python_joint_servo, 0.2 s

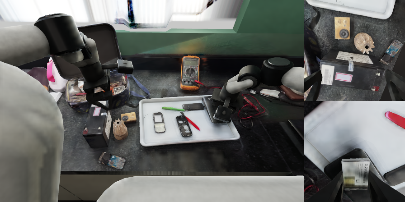R joints -36 67 -42 -115 -31 -28 -78, 443 -215 60, 0 -1 -100, 48 88 -1, 33. L joints -48 78 -41 -140 13 61 -69, 413 201 177, 1 -17 -99, -97 -25 4, 89. Torso joints 688. Base. Camera 66 59 523, 69 -1 -72, 0 -100 1
right.servo_j([-0.635, 1.165, -0.737, -2.016, -0.540, -0.490, -1.369])
right.gripper.move(0.033)
left.servo_j([-0.839, 1.360, -0.714, -2.444, 0.232, 1.064, -1.210])
left.gripper.move(0.089)
torso.move(0.688)
base.move(0.000, 0.000, 0.000)

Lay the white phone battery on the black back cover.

right.servo_j([-0.639, 1.128, -0.742, -2.018, -0.516, -0.331, -1.403])
right.gripper.move(0.030)
left.gripper.move(0.090)
